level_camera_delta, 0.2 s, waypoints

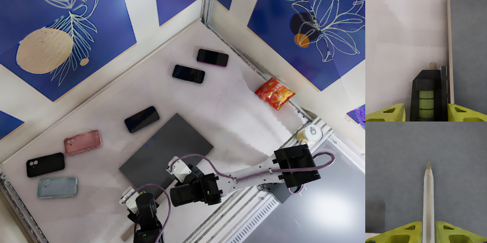R -9 932 85, -42 80 43, 66 -5 75, 7. L -172 966 -18, -42 80 44, 70 -3 72, 28. Camera 999, 0 96 29, 100 0 0

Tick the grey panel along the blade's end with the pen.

R522469481481498484493 L506501507500500500472
